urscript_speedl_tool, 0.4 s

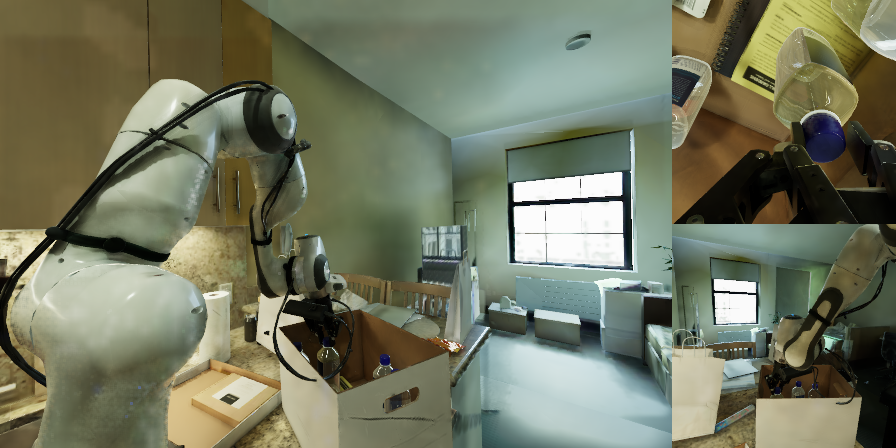R -36 364 844, 13 97 22, -86 0 52, 37. Camera 574, 0 0 100, 100 2 0

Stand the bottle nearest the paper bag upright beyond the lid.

speedl(in_tool([0.000, 0.000, 0.001, 0.00, 0.00, 0.00]), a=5)
rq_move(147)
